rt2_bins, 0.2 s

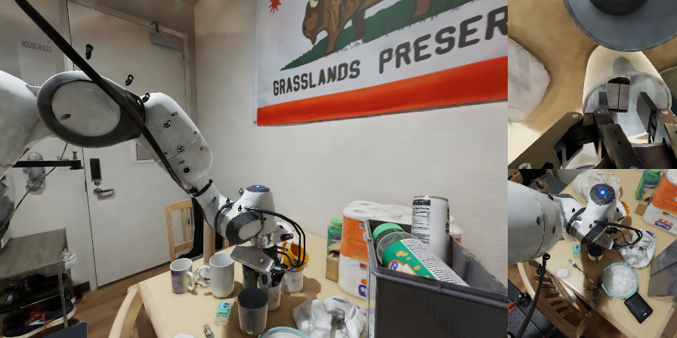R 686 -7 74, 21 5 -98, -26 97 0, 34. Camera 248 -463 534, 62 77 -12, 78 -63 0

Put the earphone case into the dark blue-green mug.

0 125 128 145 129 129 126 157
